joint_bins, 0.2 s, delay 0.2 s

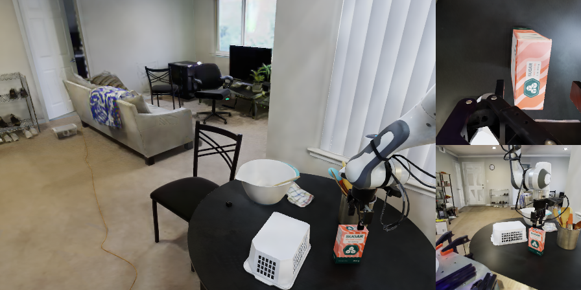R joints -30 40 11 -114 -14 153 -83, 564 -193 199, 1 0 -100, -96 27 -1, 75. Camera -114 534 904, 87 -25 -41, -28 -96 -1

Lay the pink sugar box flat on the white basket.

130 138 126 133 127 132 130 193
